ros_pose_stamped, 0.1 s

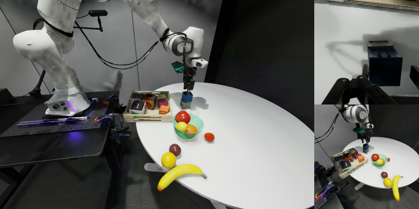R 673 17 123, 0 1 -100, 5 100 1, 69. Camera 394 -641 478, 11 82 -56, 99 -13 0
pose: {position: {x: 0.6730, y: 0.0171, z: 0.1226}, orientation: {x: -0.027, y: -1.000, z: -0.005, w: 0.001}}
gripper: {position: 0.0687}

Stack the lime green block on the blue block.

pose: {position: {x: 0.6143, y: 0.0401, z: 0.1440}, orientation: {x: -0.219, y: -0.976, z: 0.000, w: 0.001}}
gripper: {position: 0.0640}
